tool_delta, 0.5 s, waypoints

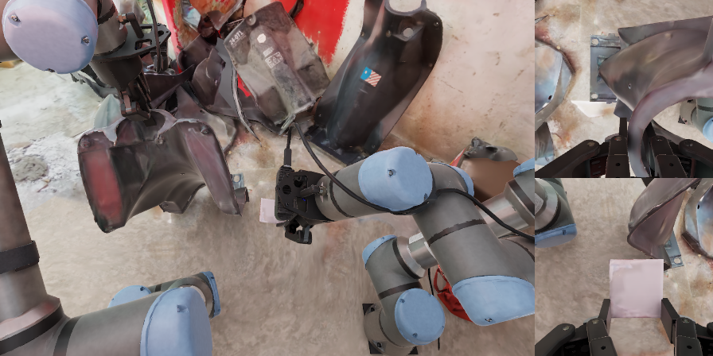R 48 554 293, -40 87 30, 5 -30 95, 49. L -227 428 440, 9 99 8, 18 6 -98, 16. Camera 980, 2 82 57, 100 -3 0

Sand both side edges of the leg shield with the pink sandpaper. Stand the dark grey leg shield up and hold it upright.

R506493500504498502489 L509498502502501510484
